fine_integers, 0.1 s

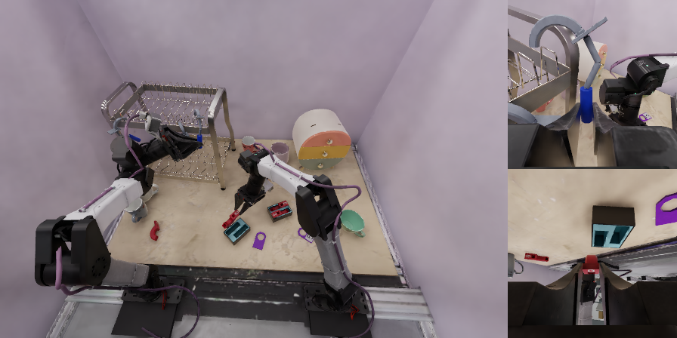R 273 28 98, -22 27 -94, -67 -74 -6, 22. L 385 166 348, 50 -85 16, -86 -48 15, 15. Camera -91 -47 801, 63 4 -78, 4 -100 -1
27268,2834,9846,-27350,10376,4622,2225,38534,16634,34839,14583,-6918,15760,1475

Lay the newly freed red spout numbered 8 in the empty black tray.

26529,2002,7526,-27769,10995,4804,1110,39243,16683,35012,14602,-6535,16105,0
